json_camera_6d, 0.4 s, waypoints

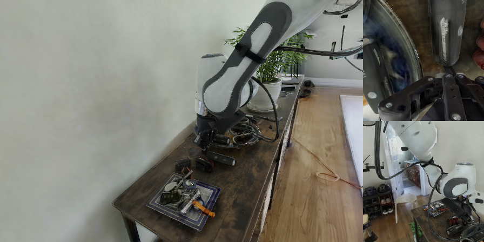R 87 114 701, 0 87 49, -67 36 -65, 0. Camera 437, -8 -90 -43
{"arm": {"position": [0.087, 0.114, 0.701], "rotation": [0.745, 0.329, -0.580, -0.667, 0.363, -0.651], "gripper": 0.000}}

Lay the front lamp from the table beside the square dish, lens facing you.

{"arm": {"position": [0.116, 0.066, 0.648], "rotation": [0.737, 0.260, -0.624, -0.673, 0.367, -0.642], "gripper": 0.000}}
